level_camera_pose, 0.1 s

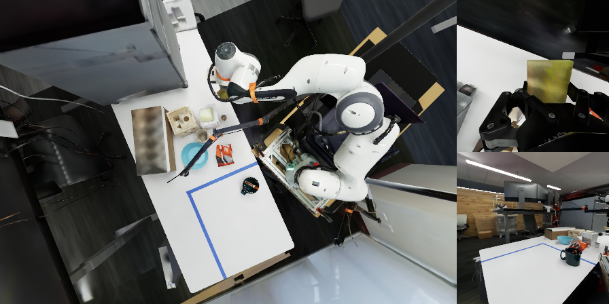R -13 885 366, -2 100 -2, 68 0 -73, 76. Camera 1081, 0 100 4, 100 0 0
R497721341498600498568500427076

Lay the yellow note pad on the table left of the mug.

R499720339499600495569497428036
